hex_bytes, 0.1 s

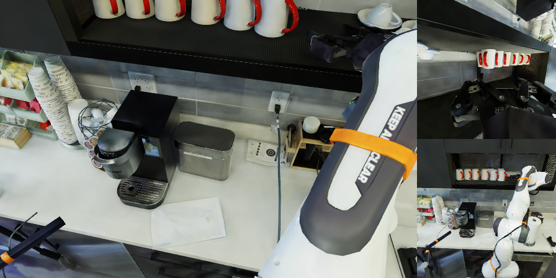R 241 268 517, -34 18 92, -94 -2 -34, 80. Camera 1029, 1 76 65, 100 -1 0

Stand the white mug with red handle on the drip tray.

8028067FC80280C809166
